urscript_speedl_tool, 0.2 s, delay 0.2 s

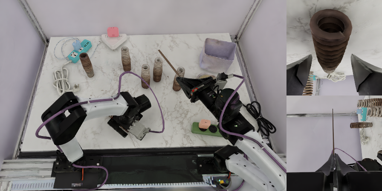R 135 635 428, -52 2 86, 1 100 -1, 3. L -125 901 389, -19 97 13, -60 -1 -80, 75. Camera 936, -1 87 49, 100 1 0

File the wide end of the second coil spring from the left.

speedl(in_tool([0.000, 0.000, 0.000, 0.00, 0.00, 0.00]), a=5) # right
rq_move(255) # right
speedl(in_tool([-0.004, -0.001, -0.019, -0.14, 0.18, -1.59]), a=5) # left
rq_move(29) # left
